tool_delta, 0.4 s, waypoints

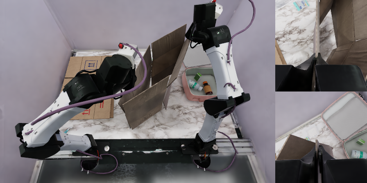R 266 461 592, 25 45 86, 89 23 -39, 3. L -13 474 335, 44 48 76, 90 -17 -40, 3. Camera 854, 0 87 49, 100 0 0

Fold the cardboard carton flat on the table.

R484519523484501513497 L488537499486498512497
